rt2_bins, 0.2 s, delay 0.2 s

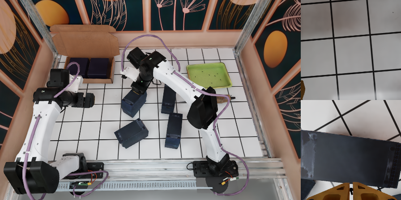R 332 45 163, 10 30 -95, 89 -45 -5, 2. L 268 300 188, 45 -4 -89, -8 -100 0, 91. Camera -166 -7 939, 49 -1 -87, -2 -100 0

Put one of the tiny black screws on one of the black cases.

0 128 128 128 128 128 128 255 128 128 128 128 128 128 3
